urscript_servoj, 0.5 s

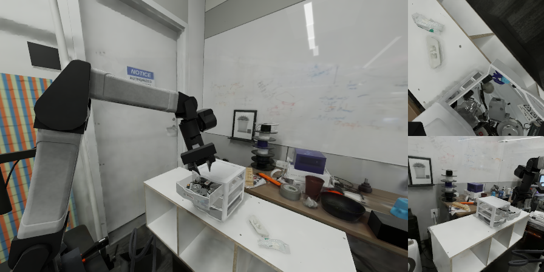R joints -14 105 96 -65 11 116, 415 -94 220, 22 -25 -94, -72 61 -33, 35. Camera 49 -395 444, 75 63 -19, 64 -77 2
servoj([-0.2395, 1.8306, 1.6706, -1.1318, 0.1926, 2.0203])
rq_move(134)

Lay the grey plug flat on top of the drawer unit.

servoj([-0.2585, 1.9939, 1.6389, -1.0993, 0.1488, 2.0280])
